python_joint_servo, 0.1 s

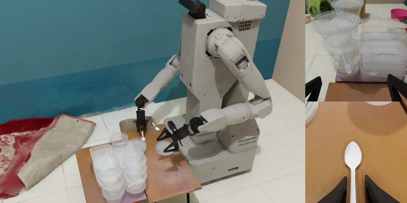R joints 6 -31 31 91 8 -12 46, 389 -81 13, 16 69 -71, 97 -24 -1, 24. L joints -37 7 12 -128 10 24 4, 406 319 263, 93 3 -37, 2 -100 -1, 89. Camera 881 1503 1408, -28 -78 -56, -94 34 0
right.servo_j([0.106, -0.549, 0.534, 1.594, 0.145, -0.217, 0.797])
right.gripper.move(0.024)
left.servo_j([-0.642, 0.114, 0.201, -2.236, 0.169, 0.415, 0.079])
left.gripper.move(0.089)

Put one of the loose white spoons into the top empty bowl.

right.servo_j([0.102, -0.548, 0.541, 1.588, 0.153, -0.214, 0.799])
right.gripper.move(0.017)
